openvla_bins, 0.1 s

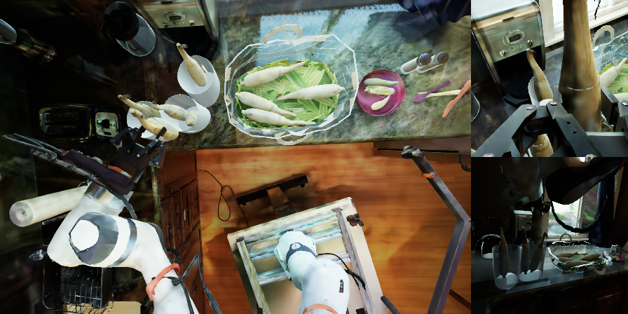R -216 -80 519, 42 -85 32, 88 46 6, 41. Camera 1066, -7 6 -100

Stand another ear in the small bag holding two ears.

129 124 128 128 131 126 9
